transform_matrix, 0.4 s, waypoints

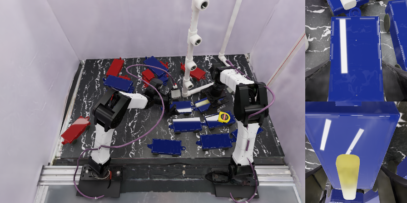R 380 -221 35, 0 0 -100, -91 -42 0, 71. L 349 -62 48, 1 -92 -39, -100 0 -2, 71. Camera -175 15 939, 53 6 -84, 4 -100 -5
right matrix: 0.419 -0.908 -0.003 0.380 -0.908 -0.419 0.003 -0.221 -0.004 0.002 -1.000 0.035; gripper: 0.071
left matrix: -0.021 -1.000 0.010 0.349 -0.392 -0.001 -0.920 -0.062 0.920 -0.023 -0.392 0.048; gripper: 0.071

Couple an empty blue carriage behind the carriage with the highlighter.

right matrix: 0.410 -0.912 -0.003 0.381 -0.912 -0.410 0.001 -0.216 -0.002 0.002 -1.000 0.033; gripper: 0.058
left matrix: -0.023 -1.000 0.016 0.351 -0.393 -0.006 -0.919 -0.062 0.919 -0.028 -0.393 0.050; gripper: 0.058
